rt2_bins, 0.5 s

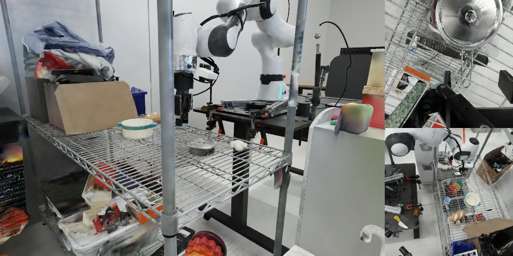R 756 160 97, 6 4 -100, 83 55 7, 57. Camera 1252 810 293, -62 -74 -25, -77 64 0

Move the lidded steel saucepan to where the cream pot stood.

0 128 129 127 128 128 128 81
